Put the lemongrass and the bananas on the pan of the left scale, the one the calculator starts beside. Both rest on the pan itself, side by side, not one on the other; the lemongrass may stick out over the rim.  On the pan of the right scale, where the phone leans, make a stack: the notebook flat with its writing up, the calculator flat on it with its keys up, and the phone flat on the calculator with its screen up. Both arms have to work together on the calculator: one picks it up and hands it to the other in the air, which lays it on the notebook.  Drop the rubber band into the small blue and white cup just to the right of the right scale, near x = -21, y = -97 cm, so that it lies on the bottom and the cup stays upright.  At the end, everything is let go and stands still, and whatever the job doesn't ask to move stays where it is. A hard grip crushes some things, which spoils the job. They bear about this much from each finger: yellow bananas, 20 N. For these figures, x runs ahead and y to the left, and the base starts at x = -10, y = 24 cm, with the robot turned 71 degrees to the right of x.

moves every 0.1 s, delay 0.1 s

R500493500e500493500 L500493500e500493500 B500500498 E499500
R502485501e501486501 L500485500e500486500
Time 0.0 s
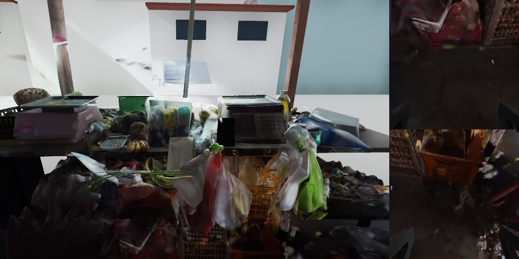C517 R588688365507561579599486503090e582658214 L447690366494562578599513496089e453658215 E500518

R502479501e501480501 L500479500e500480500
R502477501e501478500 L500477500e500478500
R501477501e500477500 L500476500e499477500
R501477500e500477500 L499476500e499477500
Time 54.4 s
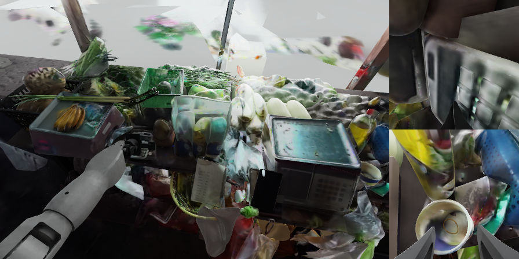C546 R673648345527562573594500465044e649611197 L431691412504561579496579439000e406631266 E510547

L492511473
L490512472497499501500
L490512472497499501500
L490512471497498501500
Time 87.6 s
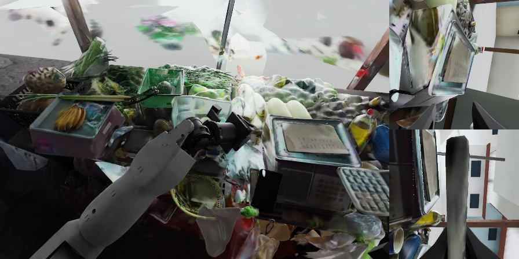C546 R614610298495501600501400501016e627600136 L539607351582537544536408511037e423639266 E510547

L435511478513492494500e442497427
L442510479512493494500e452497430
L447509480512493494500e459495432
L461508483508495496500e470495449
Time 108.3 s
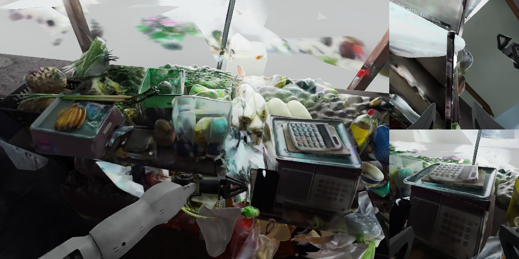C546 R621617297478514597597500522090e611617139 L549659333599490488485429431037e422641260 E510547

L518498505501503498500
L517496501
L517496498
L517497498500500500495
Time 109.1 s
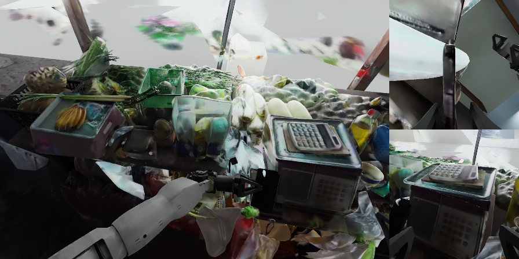C546 R621617297478514597597500522090e611617139 L561657332598487484480431431032e432643265 E510547

L501500502500499501491
L500500502500499501482
L500499501501500500485
L499499501501500500488
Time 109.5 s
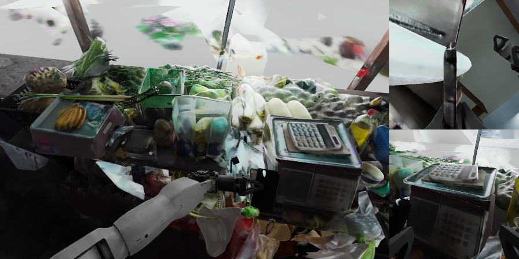C546 R621617297478514597597500522090e611617139 L561657332598487485481430431009e433643265 E510547

L499500501500499501491
L499500501500499501495
L500499500500500500495
L498495498500500500495
L497491494
L494486489
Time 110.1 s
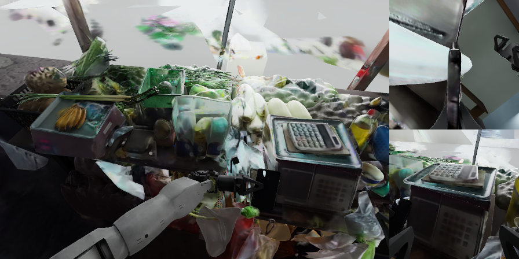C546 R621617297478514597597500522090e611617139 L562657332598489486482431430009e432643264 E510547

L492482486
L491473484
L490468485e486499486
L489461486e486499486
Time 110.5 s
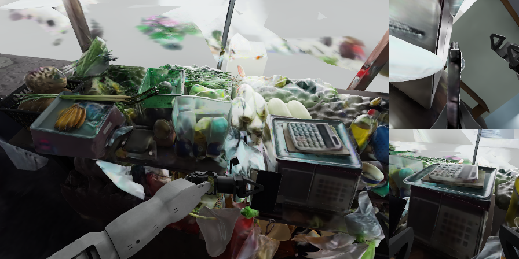C546 R621617297478514597597500522090e611617139 L558649326599490486483430430009e426643260 E510547

L490458486
L492466487
L493471492
L495483497
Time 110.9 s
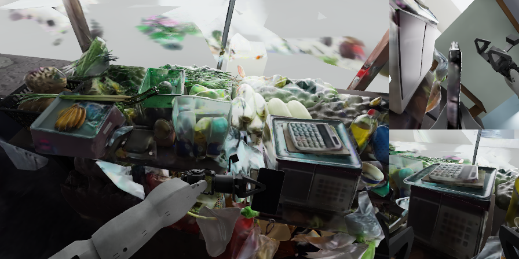C546 R621617297478514597597500522090e611617139 L556639323598490486483430430009e422642257 E510547

L497490498
L499493498
L499493499
L499493499
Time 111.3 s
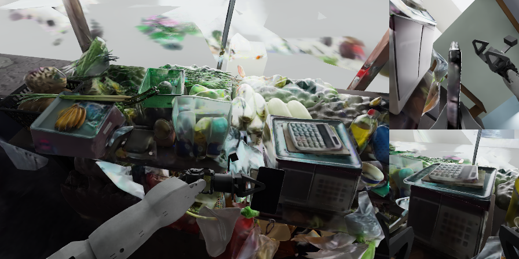C546 R621617297478514597597500522090e611617139 L555638322598490486483430431009e421642257 E510547

L499493500
L499495500
L500496500
L500497500
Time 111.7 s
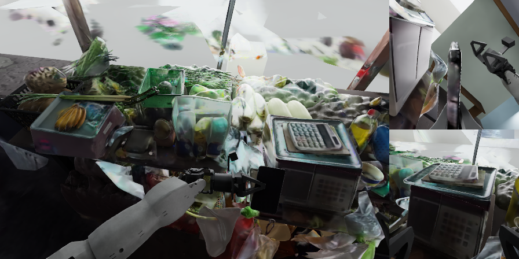C546 R621617297478514597597500522090e611617139 L555637322598489486482430431009e421642256 E510547

L500497500
L500498500
L500498500
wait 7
L502486505494496503491
L504473510488493506491
L507457513483490507491
L512450512480489508491
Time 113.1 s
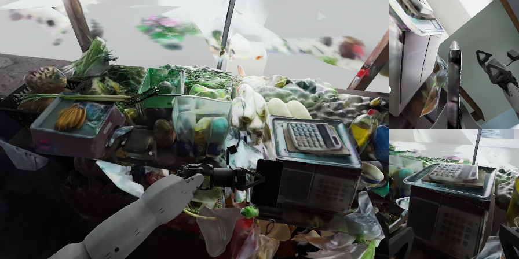C546 R621617297478514597597500522090e611617139 L555627329600498499498418443009e425644255 E510547

L520452514479489507491
L525456517478489508491
L533461525478489508491e538497530
L539462531478489508491e539491544
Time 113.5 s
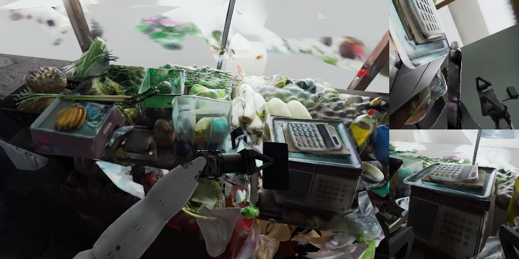C546 R621617297478514597597500522090e611617139 L561618335599508511511408463009e436646256 E510547

L545465540480489509491e548487550
L548469545482489508491e562486546
L553475542484491507491e569485540
L554481537485492506491e568482534
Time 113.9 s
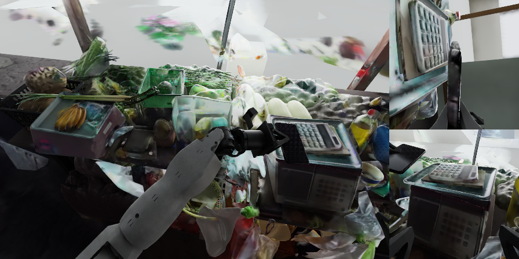C546 R621617297478514597597500522090e611617139 L576609351595524522527404489009e453643270 E510547

L549487534487493505491
L544489531489494504491
L535499524493496503491
L529507519496498502491
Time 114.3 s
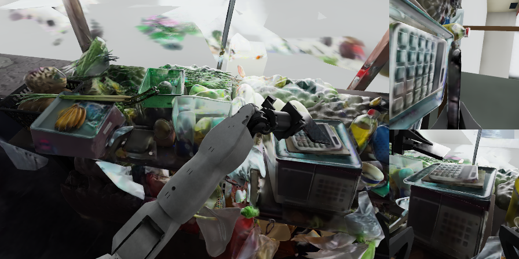C546 R621617297478514597597500522090e611617139 L592607363591534526533406508009e472637280 E510547

L523516515
L520522514e507490510
L516520509e502492509
L511513508
